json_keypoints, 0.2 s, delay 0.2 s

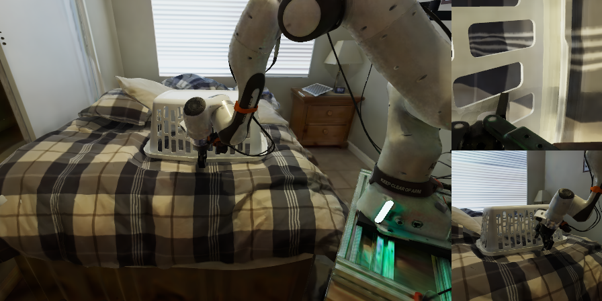R 657 -20 81, 31 -50 -81, -43 68 -59, 83. Camera 94 671 566, 49 -74 -46, -83 -56 2
{"arm": {"points": [619.5, 40.4, 178.1, 679.0, -54.8, 111.5, 634.4, 15.3, 50.8]}}

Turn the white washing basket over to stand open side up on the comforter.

{"arm": {"points": [627.3, 24.9, 185.1, 690.8, -83.6, 149.8, 656.9, -28.4, 69.7]}}
